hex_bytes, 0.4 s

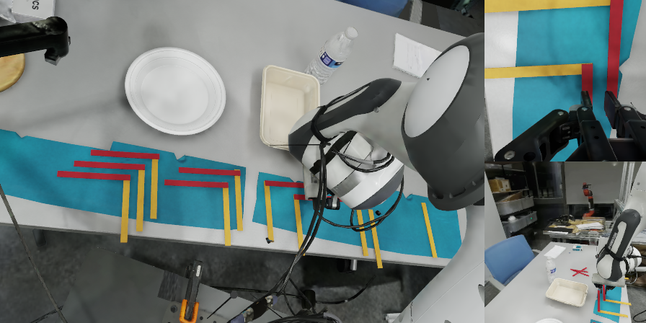R 442 822 313, 1 100 1, -1 -1 100, 21. Camera 865, 29 88 38, 95 -31 0

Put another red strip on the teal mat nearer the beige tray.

6329885AA7F07FCA2DB3F
